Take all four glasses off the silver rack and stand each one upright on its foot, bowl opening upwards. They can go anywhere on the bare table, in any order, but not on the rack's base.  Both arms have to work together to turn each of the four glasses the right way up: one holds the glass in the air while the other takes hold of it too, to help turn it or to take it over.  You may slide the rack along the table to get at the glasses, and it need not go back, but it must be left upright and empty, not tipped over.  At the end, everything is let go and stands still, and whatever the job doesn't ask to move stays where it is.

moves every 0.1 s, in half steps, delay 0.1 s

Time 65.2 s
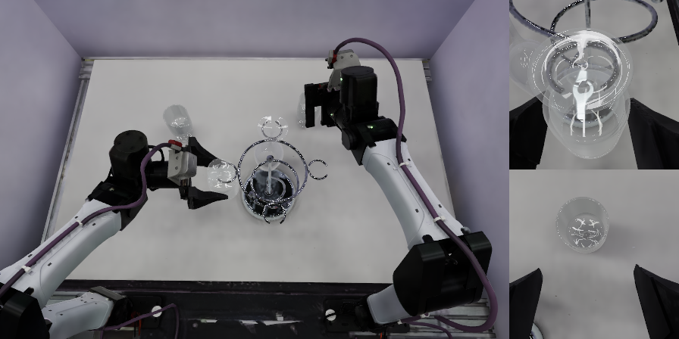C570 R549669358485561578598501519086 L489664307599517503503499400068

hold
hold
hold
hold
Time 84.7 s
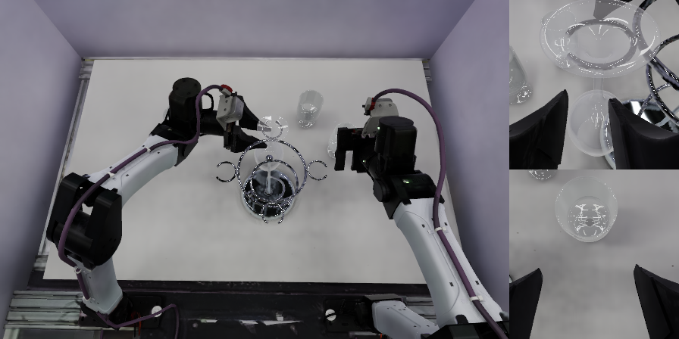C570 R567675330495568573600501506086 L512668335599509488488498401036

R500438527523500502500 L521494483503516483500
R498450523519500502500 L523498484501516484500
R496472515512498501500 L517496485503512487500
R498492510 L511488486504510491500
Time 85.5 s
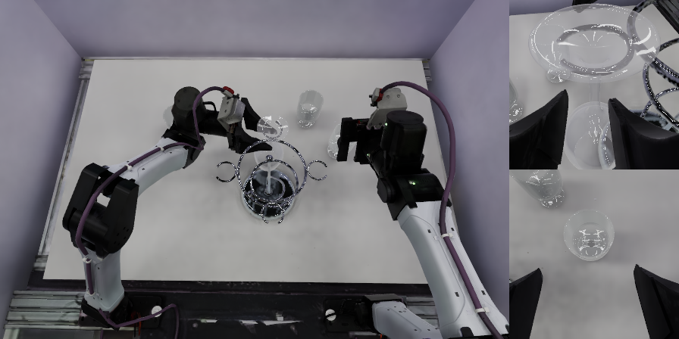C570 R566666333495559580600501506086 L516669334598501480480498402036

R497510499 L503492492
R499510498 L502494495
R500510500 L501494497
R500508500 L499496498
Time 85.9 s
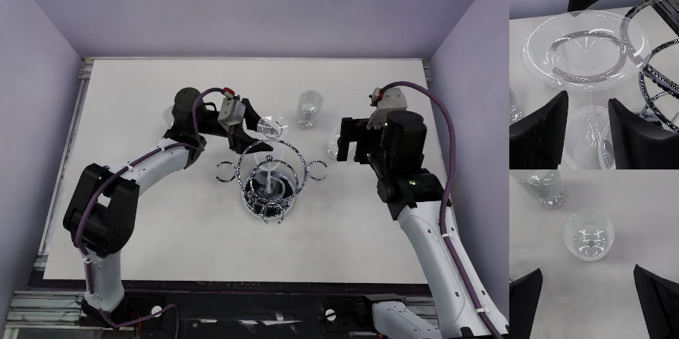C570 R566666334495559580600501506086 L516668333598500479479500402036

R500508500
R500506500
hold
hold
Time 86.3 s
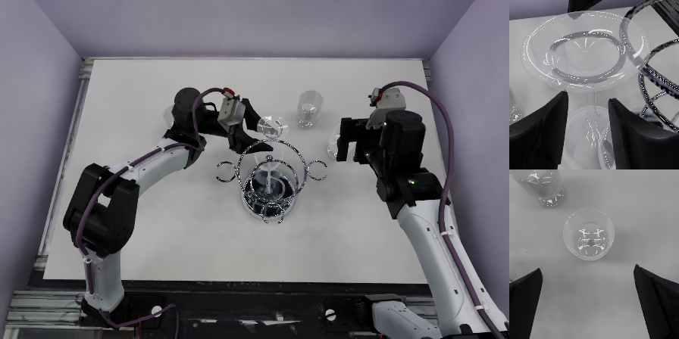C570 R566667334495560580600501506086 L516668333598500479479500402036

hold
L500498500500500500463
L500498500500500500463
L500496500500500500477
L501496502500498500490
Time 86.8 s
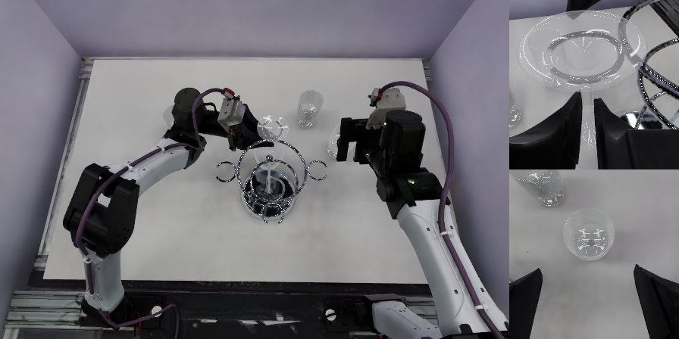C570 R566667334495560580600501506086 L516668332598500478478500402010

L501498502500498500490
L501498502500498500490
L500498500
hold
L500486500
L498476501
L499474507
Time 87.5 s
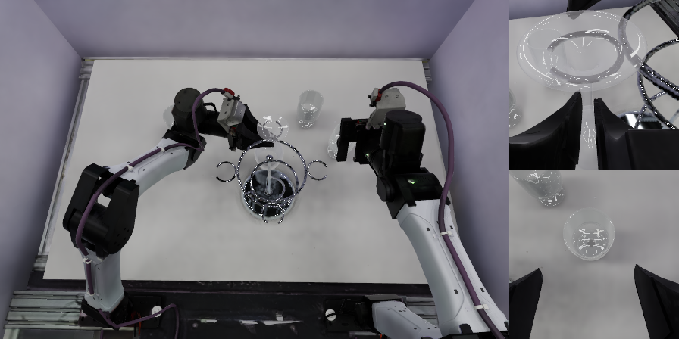C570 R566667334495560580600501506086 L516668332598500478478499402010

L500474513
L502474521
L503472528
L503472528507500496490
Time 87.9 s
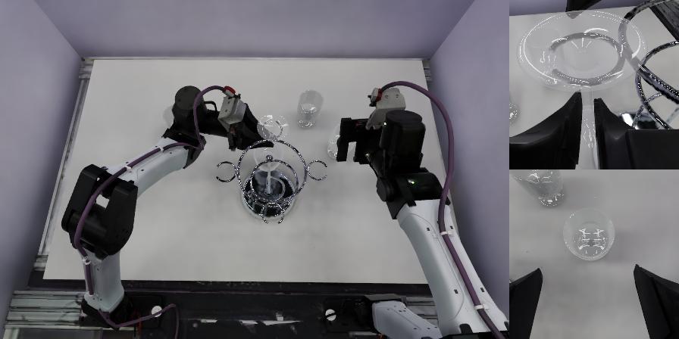C570 R566667334495560580600501506086 L516667332598501478478497402010

L501480524505498497490
L498492519
L497498517
L497496517
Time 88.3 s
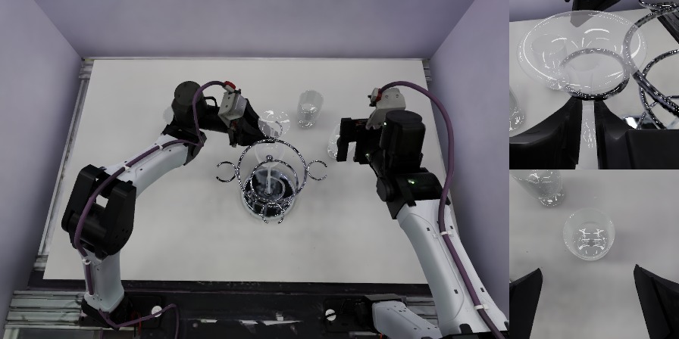C570 R566667334495560580600501506086 L517665333598501478478499402010

L497496517
L499496516
L500498513
L498506510
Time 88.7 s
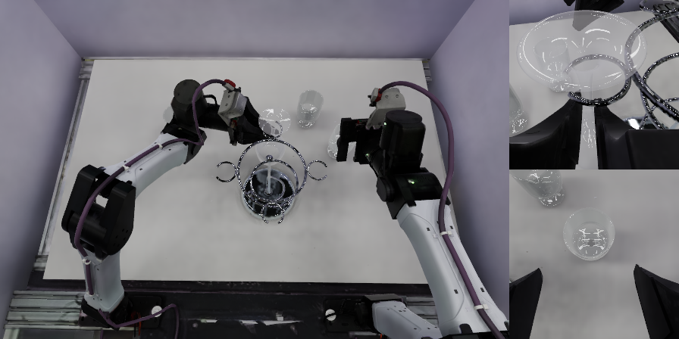C570 R566667334495560580600501506086 L517663334598500478478500402010

L499512507
L498512505
L497504504
hold
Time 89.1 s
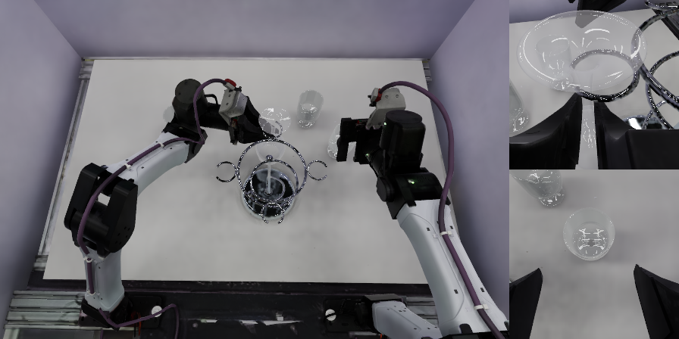C570 R566667334495560580600501506086 L517665335598500479479499402010

L500496500
L500496500
L500496500
L500496500
L500496500
L499496498
L499496498
L500496500
L500496500
L499496498
L499496498
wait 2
R499496498502502508500 L496496511
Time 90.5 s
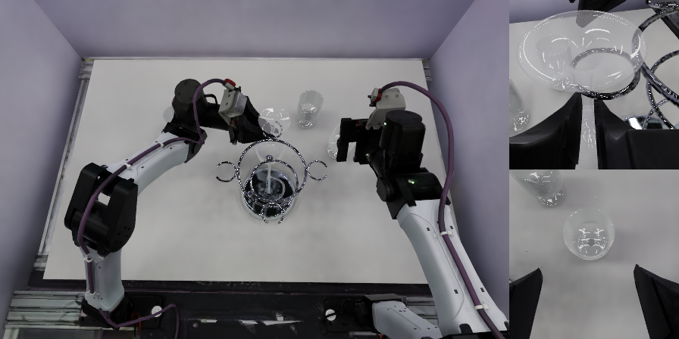C570 R566667334495560580600501506086 L517665335598500479479500402010

R497492499502504517500 L493496521
R495486498503506528500 L493496535500498500490
R488482499504506536500 L496504545498494501490
R482476500506506539500 L499520552493482504490
R479470499508506543500 L502530557488470504490
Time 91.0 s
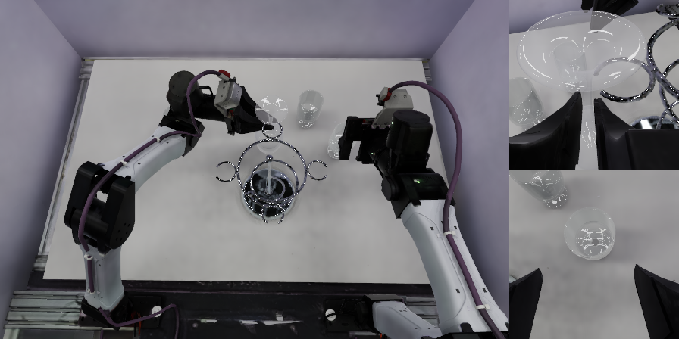C570 R567667334491560579599510503086 L516660341598499481481505402010

R475464499509506545500 L500520572485458501490
R473456500511506544500 L495506588484450499490
R473454500512506541500 L485484590477454494490
R473452500513506538500 L479464589470462488490
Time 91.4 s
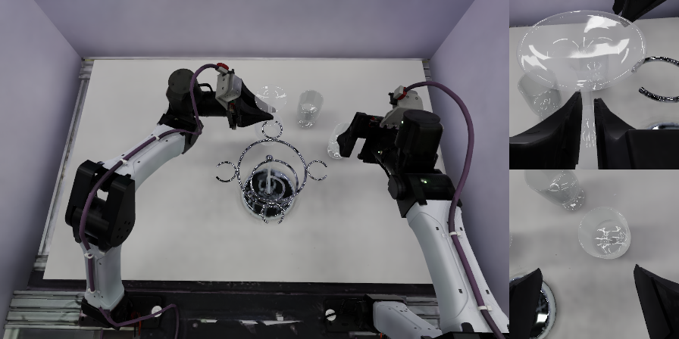C570 R565666333483558580596528500086 L515660349600498497497502400010

R475454499513506534500 L477452579465470484490
R475454499513506534500 L476446568461472479490
R474452497512506537500 L475442562458474474490
R479460497511504530500 L483454547464478478490
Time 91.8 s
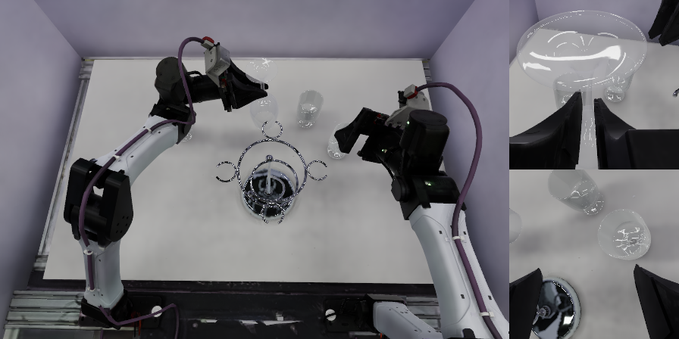C570 R562662334478554581591542498086 L511651359599492512511490401010

R476458496510506533500 L481448543463478476490
R473456496511506535500 L479446542462474472490
R468452494511506539500 L473438540457472468490
R464448491513506543500 L469424536458468465490
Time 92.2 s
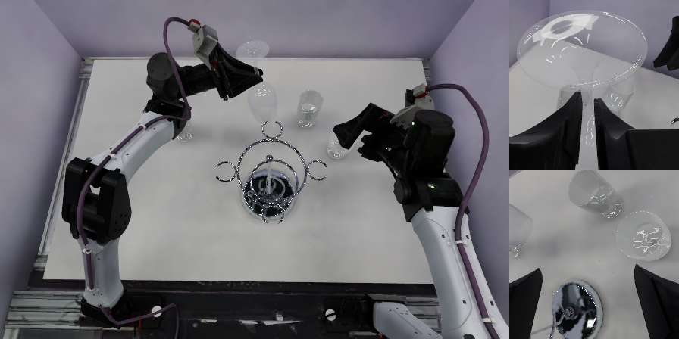C570 R560658334473548583584554496086 L508645365596486524519472406010

R460448491511506544500 L466414526459466462490
R457448490509506545500 L463406516459466462490
R455446491509506545500 L462402504460466460490
R453444490509506545500 L462404496460466460490
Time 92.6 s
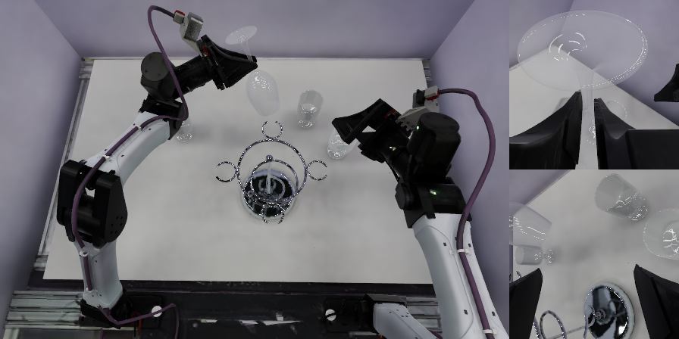C570 R556652334470541586573568494086 L504639369589480541527450417010

R447444488509504545500 L462420492458466461490
R447440488509504545500 L465434488456466462490
R447438488509506545500 L466446486454466462490
R446436487509506545500 L471452479453466463490
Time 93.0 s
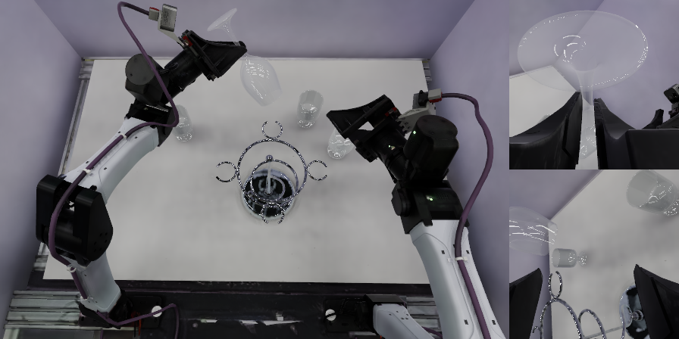C570 R550645333465533588559581493086 L498627369577475558529433432010

R446434487509508545500 L477454471454468462490
R450434489508510543500 L477456467454468462490
R453432490508512543500 L475460463454468462490
R453430492508514543500 L472468462454466462490
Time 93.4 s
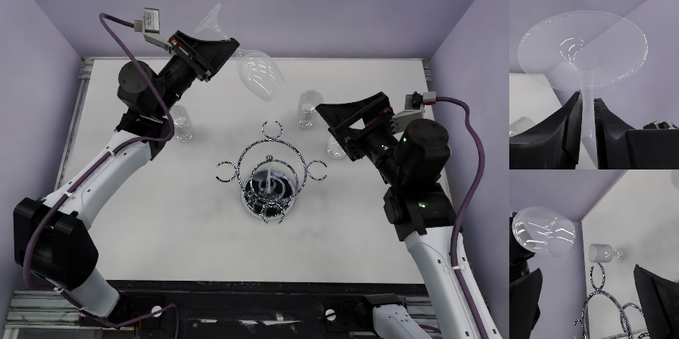C570 R541637332460524588543590495086 L495620365564477574527417451010

R453422490509514545500 L470476459454466462490
R451414491511516544500 L471480456453466465490
R453408492513516543500 L473488455456468466490
R461406493513516540500 L475494459460472469490
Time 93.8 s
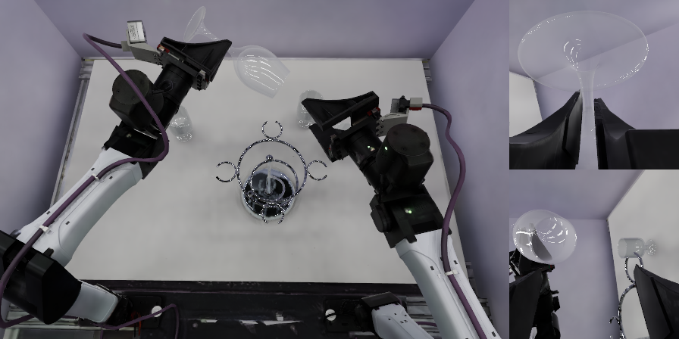C570 R531632330459518589527596493086 L491614359549484586519406472010

R473406496513516536500 L478502464464476473490
R481412498513516531500 L481510471467478479490
R486424498513514527500 L486514476473482482490
R487436497512512523500 L489514479477486485490
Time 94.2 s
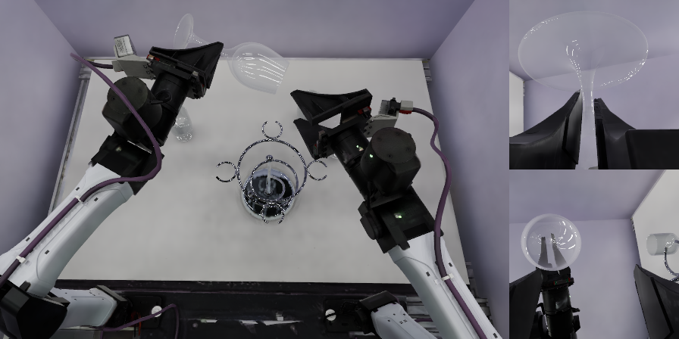C570 R525624329460512591514599494086 L488611354537492592510401487010

R490446498510510520500 L492508479482490487490
R493448499509508518500 L494504479486492489490
R493450499509508518500 L496500478487492488490
R491454500509508518500 L499496476490494489490
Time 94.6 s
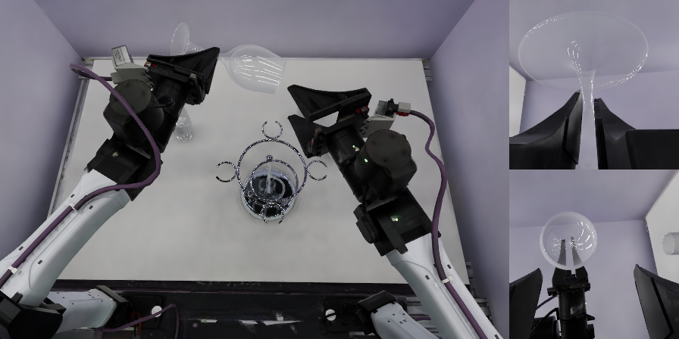C570 R523620329462509592508599494086 L486613352532498595507400496010

R488458499508506516500 L499492476492494488490
R491462500509506513500 L499490480495496489490
R496464502508506512500 L501488484497496490490
R498466501509506509500 L503488487498498492490
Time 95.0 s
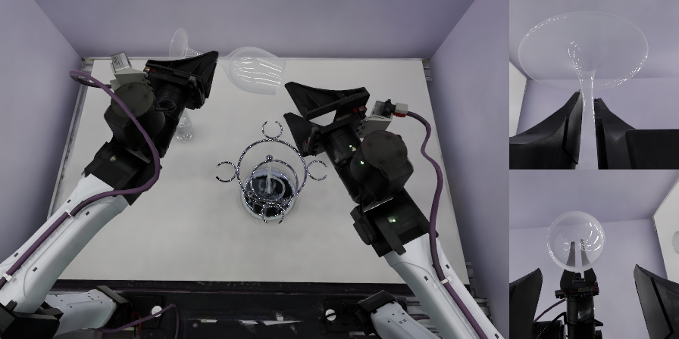C570 R521618329463506593504600495086 L486613351529502596504400501010

R500468500509504509500 L504488487501500493490
R500470500508504507500 L504486487502500495490
R500472500506504508500 L504484487504500494490
R500476500506504508500 L505486488504500494490
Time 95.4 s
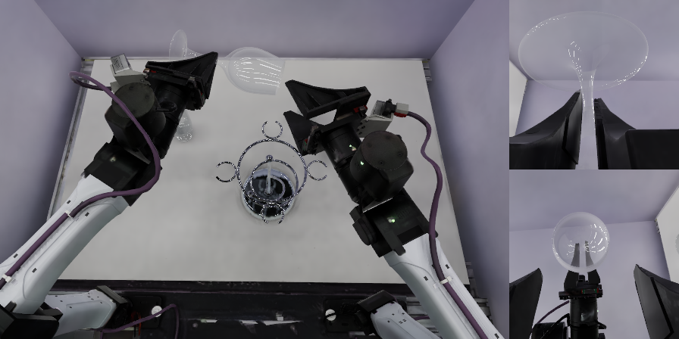C570 R521616329464505593503600496086 L486614350528503596503400502010

R500482500505502506500 L503490492
R500492500 L501496497
hold
L499504503
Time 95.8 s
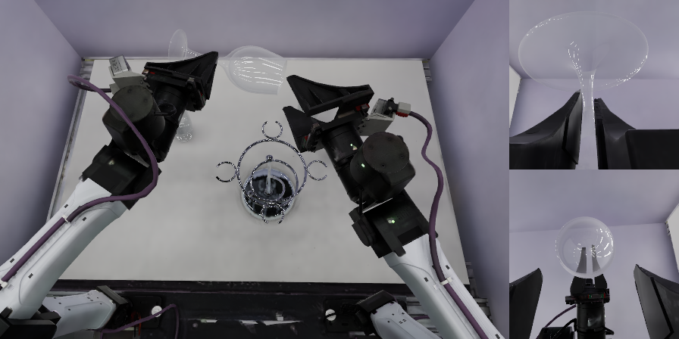C570 R521613329465501594500600499086 L486611349528501596501400501010

R500506500 L501504502
R499506498
R499506498
R499506498
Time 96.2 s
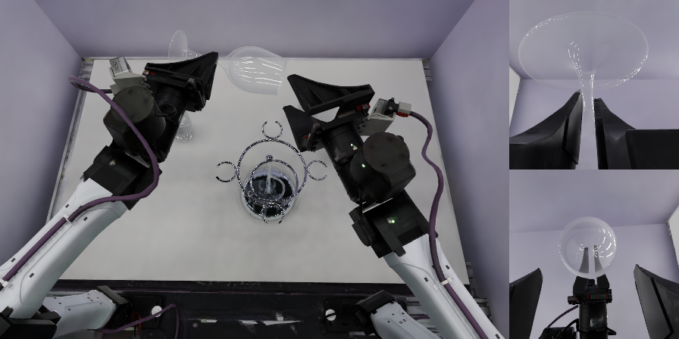C570 R521613329465501594499600499086 L486612349528501596501400501010

R499506498
R499506498
R500506500 L501504502
R500506500 L501504502
R482504513 L501504502
R466502526
R447498542
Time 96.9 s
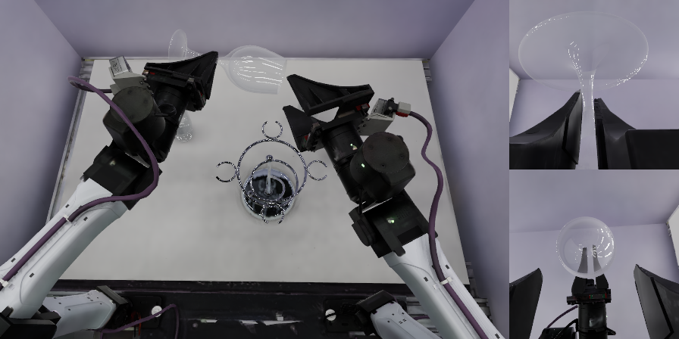C570 R521613329465501594499600499086 L486611349528501596501400500010

R446488549
R456476547
R476474532505504502500
R481478525505504502500
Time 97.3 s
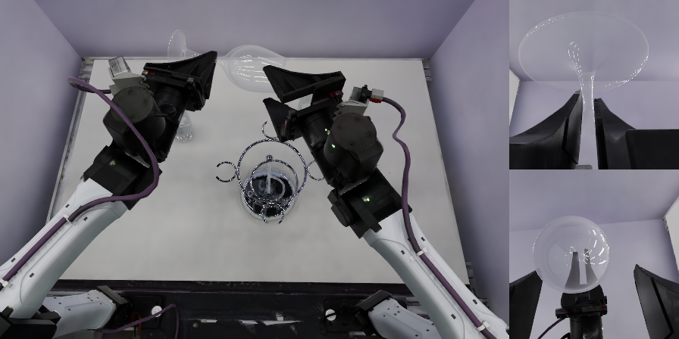C570 R511615336463504593501600496086 L486612349527501596501400501010

R482480522504504500500
R480482523504504500500
R480482523
R486486521
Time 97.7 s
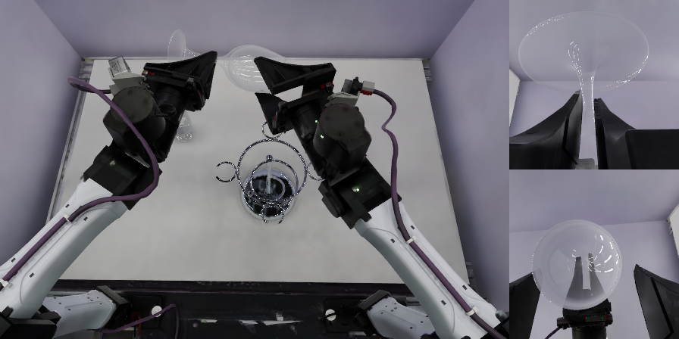C570 R508614339463503593500600497086 L486612349527501596501400501010

R487486518
R488488517
R487488518
R490488516
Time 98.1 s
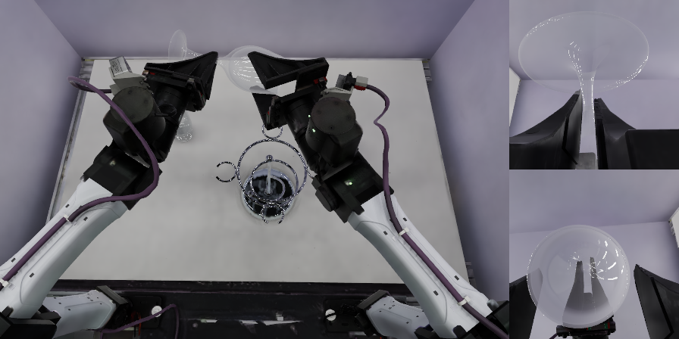C570 R505614341463503593500600497086 L486612349528501596501400501010

R495488512
R499488507
R500488504
R500488504
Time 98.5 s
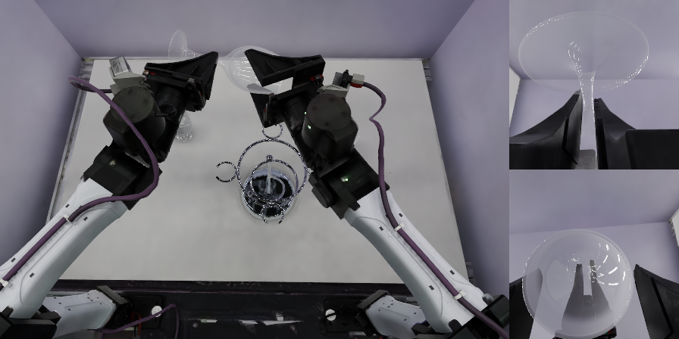C570 R504614342463503593500600497086 L486612349528501596501400501010

R500488504504502500474
R500488504504502500474
R501492502502502499481
R501494502502502499483
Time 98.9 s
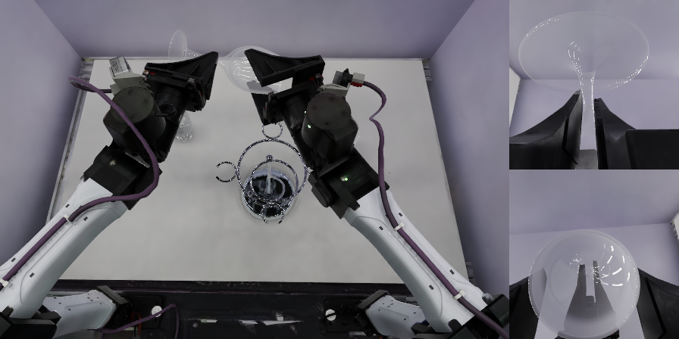C570 R504613342464502593500600497078 L486612349528501596501400501010

R501496502502502499483
R501498502500502500483
hold
hold
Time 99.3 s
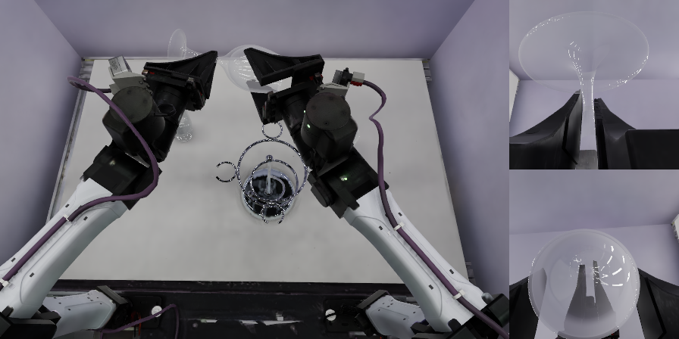C570 R504612342464502593501600498078 L486611349528500596501400500010

hold
L502504499
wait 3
L502502499498500501534
L502502499498500501534
L502502499498500501530
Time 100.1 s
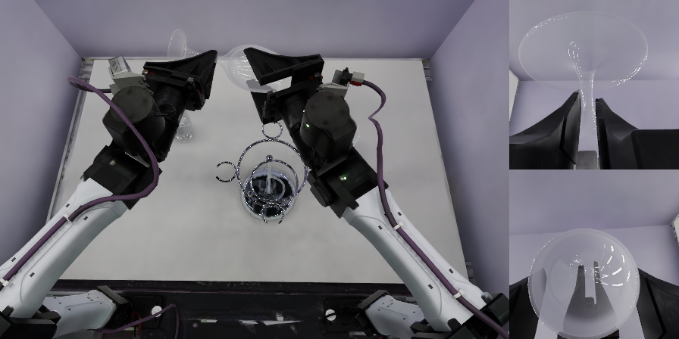C570 R504613343465503594501600498078 L486611349527500596500400500027

R501494497
R500488496
R500488496
R500488496
R500488496 L496502493
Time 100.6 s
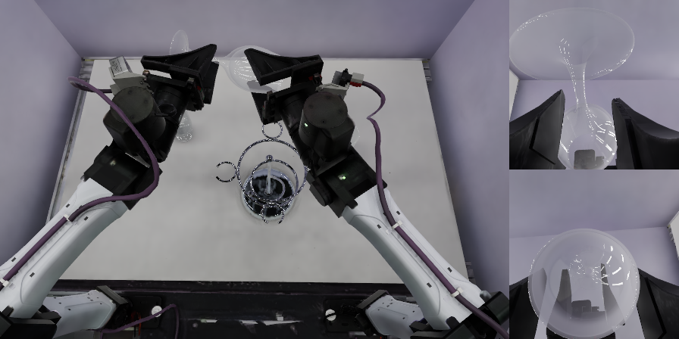C570 R504614343466504594502600497078 L486611349528500596500400500043

R500490496 L494502487
R500490496 L488500477
R500490496 L483500466
R522490500 L473500451
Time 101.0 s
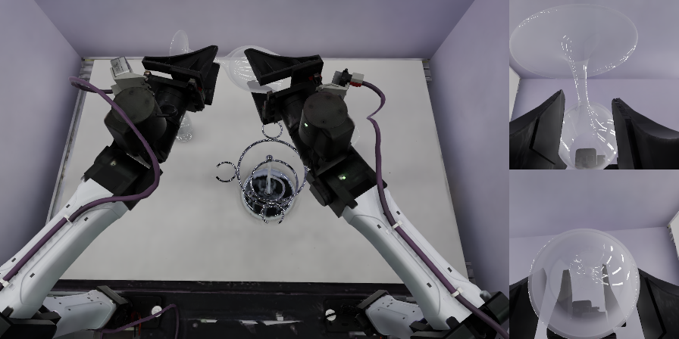C570 R504614343466504594502600497078 L486612348528501596501400501043

R546490506 L464502442
R571494512503498496490 L461504444
R590498515501498493490 L460508451
R591506512499496489490 L462516459
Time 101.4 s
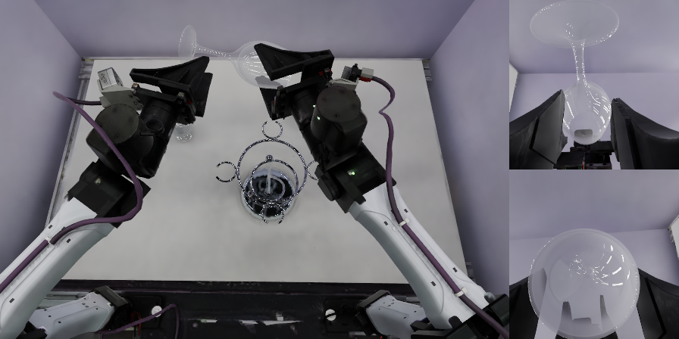C570 R508613345465503594501600497078 L483610341529500596500400500043

R580526512495492480490 L459524467496498504540
R570544514489490470490 L456526470496498504540
R565556519487490464490 L451524473496498504532
R566554521485488461490 L446522478495498503505
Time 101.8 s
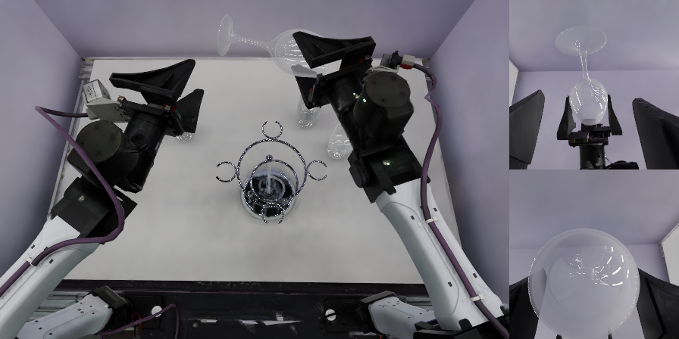C570 R526612350468504595508600498078 L478609334529499596499400499082

R566552525486488458490 L444522481
R559558529484488459490 L450524485
R558574531480490456490 L450528489496502504500
R560584530478490455490 L449528492496502504500
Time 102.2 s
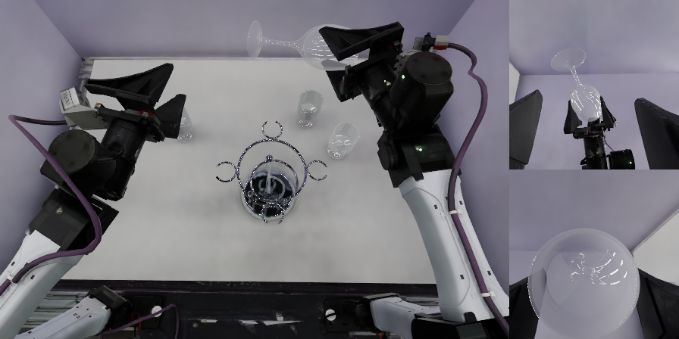C570 R539613354468511594525597497078 L470608332527498596499400499085

R555578526479490457490 L453528495495502503500
R563576527480492456490 L451526496495502503500
R566576525480492456490 L452526497495504503500
R557572521482490460490 L454528498495504503500
